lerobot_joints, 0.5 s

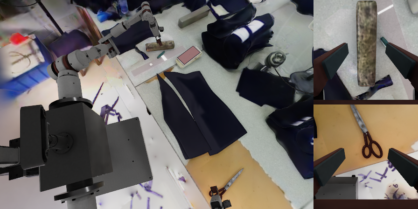R joints 141 -76 -85 -97 12 126 -3, 614 -398 127, 38 0 -93, 0 -100 0, 78. L joints -111 -47 86 -102 -46 105 1, 590 668 83, 29 -3 -96, -12 -99 0, 69. Torso joints 484. Base. Camera 350 -135 1093, 8 31 -95, 97 -26 0
{"right_j1.pos": 140.5, "right_j2.pos": -76.2, "right_j3.pos": -85.2, "right_j4.pos": -97.3, "right_j5.pos": 12.4, "right_j6.pos": 126.4, "right_j7.pos": -3.3, "right_grip.pos": 100, "left_j1.pos": -110.8, "left_j2.pos": -47.4, "left_j3.pos": 86.3, "left_j4.pos": -101.6, "left_j5.pos": -45.6, "left_j6.pos": 104.9, "left_j7.pos": 0.8, "left_grip.pos": 89, "t1.pos": 483.9, "forward.pos": 0.0, "left.pos": 0.0, "turn_left.pos": 0.0}

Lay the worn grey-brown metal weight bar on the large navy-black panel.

{"right_j1.pos": 140.5, "right_j2.pos": -76.2, "right_j3.pos": -85.2, "right_j4.pos": -97.3, "right_j5.pos": 12.4, "right_j6.pos": 126.4, "right_j7.pos": -3.3, "right_grip.pos": 100, "left_j1.pos": -106.1, "left_j2.pos": -49.3, "left_j3.pos": 86.1, "left_j4.pos": -100.4, "left_j5.pos": -43.1, "left_j6.pos": 99.7, "left_j7.pos": 2.5, "left_grip.pos": 88, "t1.pos": 483.9, "forward.pos": -0.2, "left.pos": 0.0, "turn_left.pos": 0.0}
